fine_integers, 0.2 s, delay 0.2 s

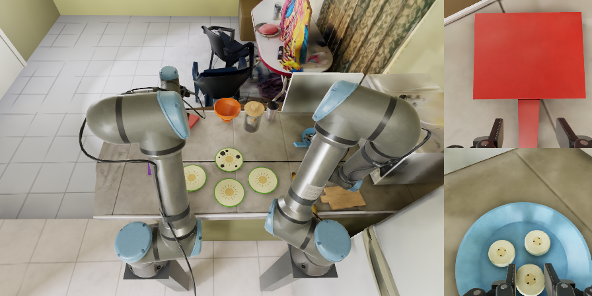R 516 -446 31, 55 -32 -77, -50 -87 0, 32. L 610 250 61, 1 0 -100, -40 -92 0, 56. Camera -191 47 997, 57 -2 -82, -1 -100 1
51633,-44562,3099,27026,-7251,9791,3178,60983,25041,6072,-30766,6356,-116,5571

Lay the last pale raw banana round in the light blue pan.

51632,-44560,2634,27030,-7254,9775,3166,60987,25037,6081,-30764,6351,-123,5631
